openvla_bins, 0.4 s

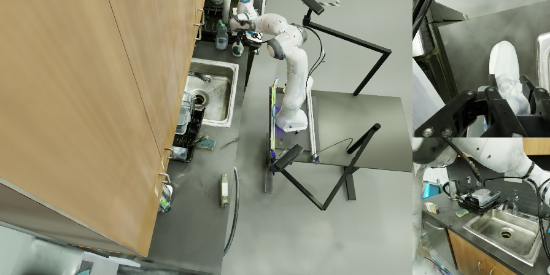R 235 -684 2135, 0 45 89, -38 82 -42, 33. Camera 1856, 1 -45 -89

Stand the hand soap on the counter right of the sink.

128 132 134 128 128 128 0
